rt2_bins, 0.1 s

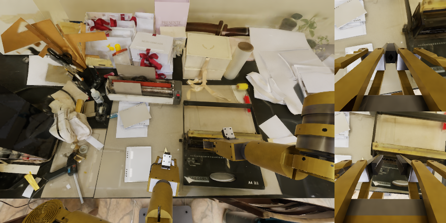R 457 -162 174, 37 2 -93, 4 -100 -1, 35. L 426 8 90, 52 -10 -85, -19 -98 -1, 0. Camera 306 34 703, 47 -5 -88, -4 -100 4

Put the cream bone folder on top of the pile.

0 128 128 128 128 128 128 152 128 129 127 128 128 128 254
